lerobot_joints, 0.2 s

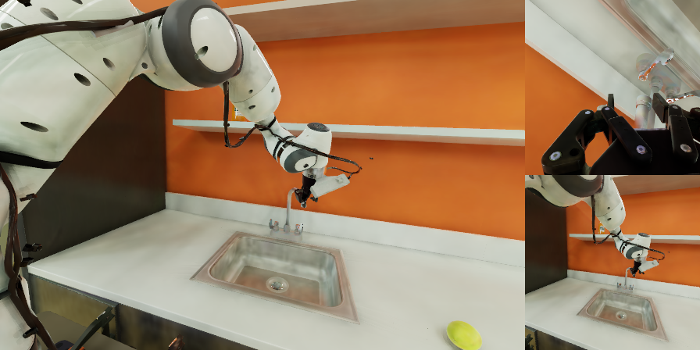R joints -38 34 11 -93 25 154 -94, 717 -360 198, 55 2 -84, -55 76 -34, 55. Camera -91 -364 423, 96 25 -15, 26 -96 5
{"j1.pos": -37.9, "j2.pos": 34.0, "j3.pos": 10.7, "j4.pos": -93.4, "j5.pos": 25.2, "j6.pos": 153.8, "j7.pos": -93.6, "grip.pos": 62}

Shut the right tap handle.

{"j1.pos": -42.1, "j2.pos": 27.3, "j3.pos": 13.0, "j4.pos": -102.1, "j5.pos": 31.1, "j6.pos": 153.7, "j7.pos": -94.8, "grip.pos": 50}
